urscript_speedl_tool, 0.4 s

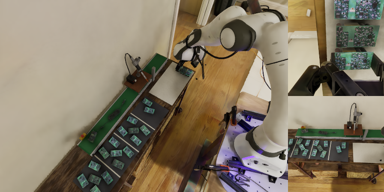R 260 967 822, -15 99 8, -56 -2 -83, 61. Camera 993, 0 86 51, 100 0 0

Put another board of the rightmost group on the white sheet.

speedl(in_tool([0.001, 0.002, 0.000, 0.00, 0.00, 0.00]), a=5)
rq_move(193)
